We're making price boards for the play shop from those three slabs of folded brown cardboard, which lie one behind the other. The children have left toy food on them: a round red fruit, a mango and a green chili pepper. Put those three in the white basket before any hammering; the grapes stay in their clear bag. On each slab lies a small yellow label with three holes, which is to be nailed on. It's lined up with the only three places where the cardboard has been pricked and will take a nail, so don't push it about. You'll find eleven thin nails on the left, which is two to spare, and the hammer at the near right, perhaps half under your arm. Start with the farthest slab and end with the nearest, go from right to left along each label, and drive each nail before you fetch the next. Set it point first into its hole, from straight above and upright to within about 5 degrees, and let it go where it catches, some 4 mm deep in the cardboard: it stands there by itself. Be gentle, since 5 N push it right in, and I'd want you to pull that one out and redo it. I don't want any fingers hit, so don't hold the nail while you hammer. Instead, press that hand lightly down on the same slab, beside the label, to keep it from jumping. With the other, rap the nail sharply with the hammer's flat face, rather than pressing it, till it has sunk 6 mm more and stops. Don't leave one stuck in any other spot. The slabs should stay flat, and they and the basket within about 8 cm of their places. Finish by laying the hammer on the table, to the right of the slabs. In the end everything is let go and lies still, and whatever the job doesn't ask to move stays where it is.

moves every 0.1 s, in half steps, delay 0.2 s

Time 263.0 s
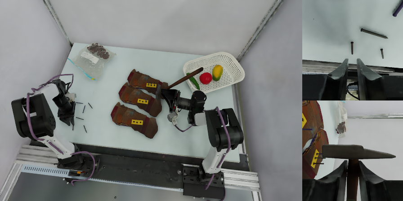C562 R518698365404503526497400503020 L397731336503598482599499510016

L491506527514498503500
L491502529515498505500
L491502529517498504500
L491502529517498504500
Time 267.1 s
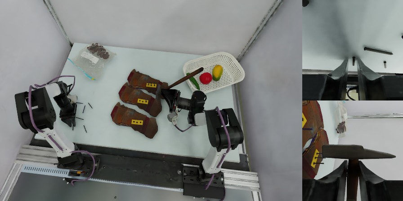C562 R519698365404503526497400503020 L396737336505597477599498511016

L502502500500500500484
L500500500500500500484
L500502500500500500491
hold
hold
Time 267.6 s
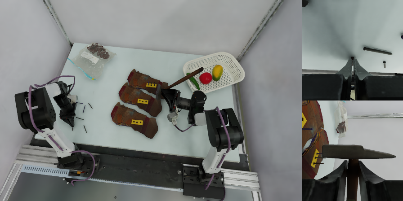C562 R519698365404503526497400503020 L397737336505597477599498512002

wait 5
L502486518512502503499
L506470538527502505499
L525444566549510509499
L547424588567516509499
L583412602579528506499
L604410610585536503499
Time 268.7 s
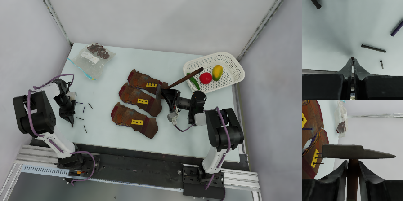C562 R519698365404503526497400503020 L397733342501600491600500509002

L621416604584544497499
L631418599582548494499
L640418592581552490499
L648412591583556485499
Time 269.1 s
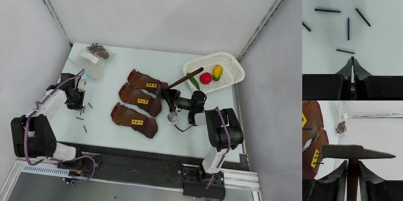C562 R519698365404503526497400503020 L413719354501595532599503489002

L657408584585560481499
L663402582586564477499
L668396573588568473499
L674390565589570469499
